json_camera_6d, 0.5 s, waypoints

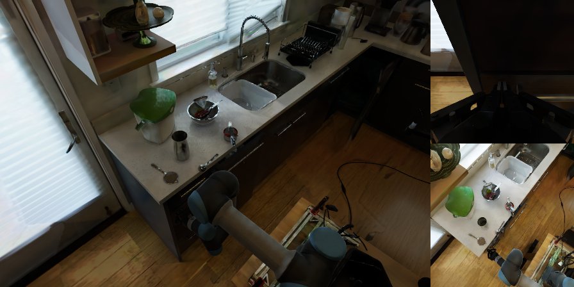R -201 388 1412, -59 -8 81, 72 -50 47, 1. Camera 1079, 0 -69 -73
{"arm": {"position": [-0.201, 0.388, 1.412], "rotation": [-0.365, -0.860, -0.356, 0.724, -0.503, 0.473], "gripper": 0.001}}

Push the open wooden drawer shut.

{"arm": {"position": [-0.204, 0.385, 1.415], "rotation": [-0.364, -0.860, -0.357, 0.724, -0.502, 0.472], "gripper": 0.000}}
